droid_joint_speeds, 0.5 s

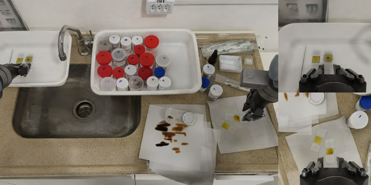R joints -98 -52 36 104 63 -20 -40, 413 -347 45, -1 0 -100, 98 -22 0, 33. L joints 118 38 -46 -89 -127 2 -9, 634 427 18, 68 -1 -74, -1 -100 0, 24. Camera 121 6 836, 43 -1 -90, -1 -100 0

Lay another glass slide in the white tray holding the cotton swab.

[0.00, 0.00, -0.01, 0.00, 0.01, 0.01, 0.00, 0.67, -0.09, -0.06, 0.00, -0.07, 0.04, 0.04, -0.05, 0.62]
